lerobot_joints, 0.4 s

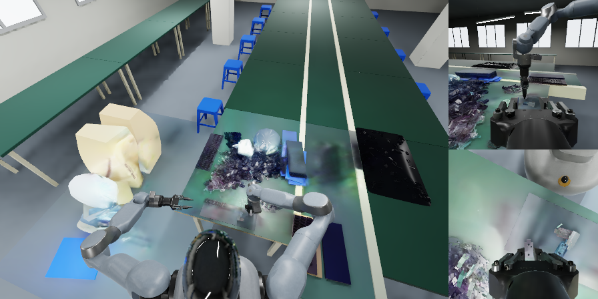R joints 29 51 -92 91 -32 38 -46, 450 -191 12, 0 0 -100, -16 99 0, 17. L joints 7 -27 50 -70 -71 -27 77, 440 190 184, 1 -99 -17, -100 -1 -1, 43. Camera -45 -37 1284, 64 2 -77, 1 -100 -2
{"right_j1.pos": 29.2, "right_j2.pos": 51.0, "right_j3.pos": -91.7, "right_j4.pos": 91.3, "right_j5.pos": -32.1, "right_j6.pos": 37.6, "right_j7.pos": -46.0, "right_grip.pos": 17, "left_j1.pos": 7.0, "left_j2.pos": -26.8, "left_j3.pos": 50.2, "left_j4.pos": -69.8, "left_j5.pos": -71.0, "left_j6.pos": -26.7, "left_j7.pos": 77.1, "left_grip.pos": 41}

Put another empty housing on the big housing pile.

{"right_j1.pos": 31.0, "right_j2.pos": 51.5, "right_j3.pos": -91.1, "right_j4.pos": 91.3, "right_j5.pos": -30.6, "right_j6.pos": 38.3, "right_j7.pos": -47.0, "right_grip.pos": 10, "left_j1.pos": 7.0, "left_j2.pos": -26.8, "left_j3.pos": 50.2, "left_j4.pos": -69.8, "left_j5.pos": -71.0, "left_j6.pos": -26.7, "left_j7.pos": 77.2, "left_grip.pos": 41}
